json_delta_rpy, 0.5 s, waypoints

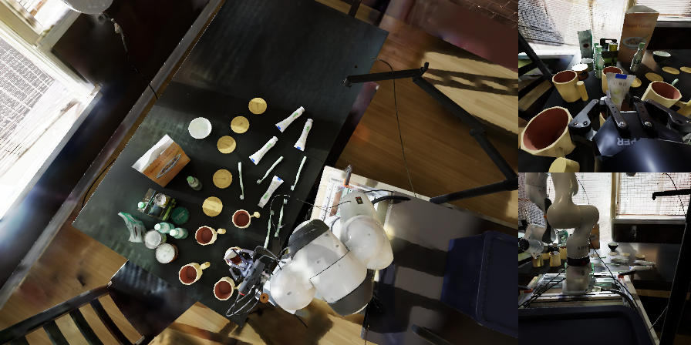R 413 241 131, 89 -22 -39, -24 -97 2, 39. Camera 321 139 1337, 8 -23 -97, -95 -32 0

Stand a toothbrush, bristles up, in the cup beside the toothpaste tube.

{"arm": {"position": {"x": -36.9, "y": 1.1, "z": 6.5}, "rotation": {"roll": -0.3, "pitch": -0.3, "yaw": -0.9}, "grip": 0.66}}
